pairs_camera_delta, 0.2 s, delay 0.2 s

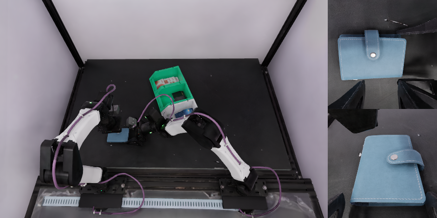R -175 131 1036, -88 32 34, -5 -79 62, 83. L -225 100 971, 14 40 90, 99 -9 -11, 33. Camera 970, -2 -51 -86

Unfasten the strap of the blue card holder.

R: position x=+3 y=+4 z=+3 rotation rx=-0.7 ry=+0.4 rz=-0.3 grip=-1 | L: position x=-4 y=+3 z=+24 rotation rx=+0.0 ry=-3.4 rz=+0.3 grip=-1
